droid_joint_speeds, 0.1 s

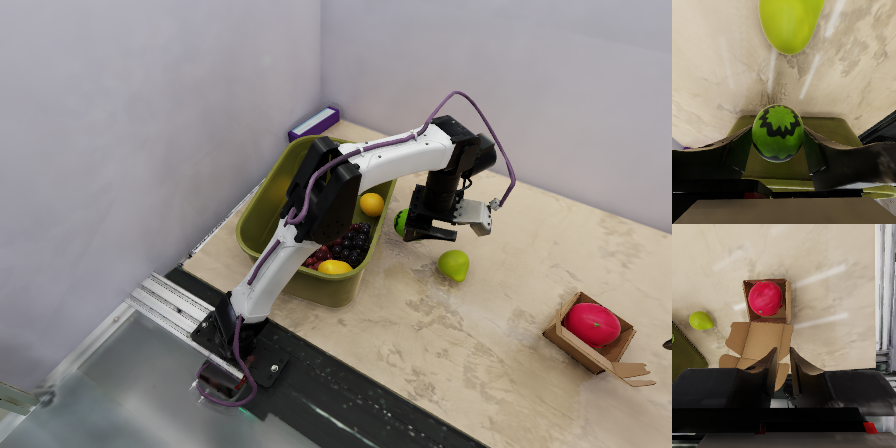R joints -16 81 75 -57 -12 8, 304 -349 193, 46 8 -88, -31 -92 -24, 21. L joints -31 130 122 -78 -1 47, 387 110 116, 6 -3 -100, -98 -21 -5, 69. Camera -133 13 741, 55 31 -78, 50 -87 1

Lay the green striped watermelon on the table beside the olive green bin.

[0.00, 0.00, 0.00, 0.00, 0.00, 0.00, 0.75, 0.07, 0.11, -0.19, 0.16, 0.01, 0.08, 0.32]
